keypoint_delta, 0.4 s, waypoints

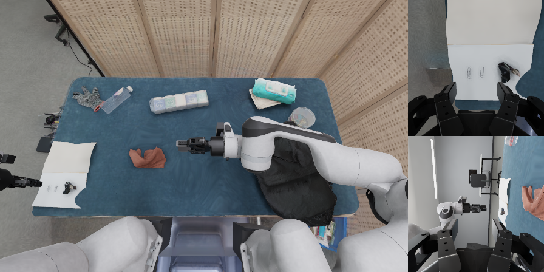R -81 653 215, -100 1 0, 1 100 1, 50. L -665 724 86, 0 100 3, 100 1 -3, 60. Camera 851, 0 93 36, 100 0 0

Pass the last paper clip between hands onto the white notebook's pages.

R500500501499496501500505501 L499500500507500492498501489
